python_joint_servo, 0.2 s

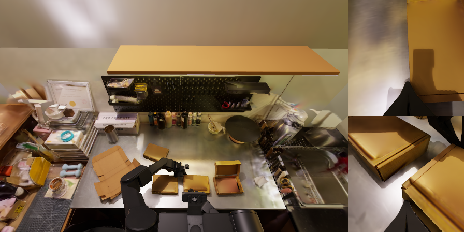R joints 9 22 42 -106 -10 1 27, 271 -15 26, 59 59 -55, 71 -71 0, 0. L joints 47 -22 -73 67 37 -48 -24, 413 -9 42, -6 -68 -73, -100 8 1, 0. Camera -92 77 1235, 68 0 -73, 0 -100 0
right.servo_j([0.158, 0.389, 0.733, -1.843, -0.175, 0.010, 0.472])
right.gripper.move(0.000)
left.servo_j([0.825, -0.382, -1.271, 1.176, 0.639, -0.833, -0.427])
left.gripper.move(0.000)

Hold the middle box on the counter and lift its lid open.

right.servo_j([0.157, 0.389, 0.723, -1.844, -0.183, 0.009, 0.480])
left.servo_j([0.824, -0.390, -1.274, 1.190, 0.645, -0.836, -0.435])
